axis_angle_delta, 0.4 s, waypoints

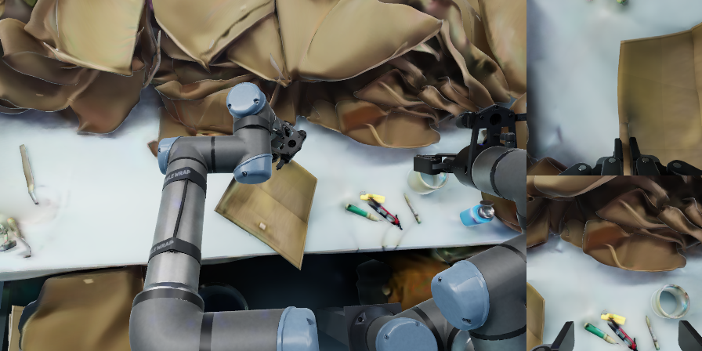R 373 -285 402, 44 -1 -90, 2 -100 2, 88. L 495 3 143, -2 -32 -95, -77 61 -18, 9. Camera 140 108 1096, 29 -5 -95, -6 -100 3

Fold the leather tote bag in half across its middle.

left position: 1.3 -0.9 0.7; rotation: 0.75 0.66 0.01 0.8; gripper: 0.0
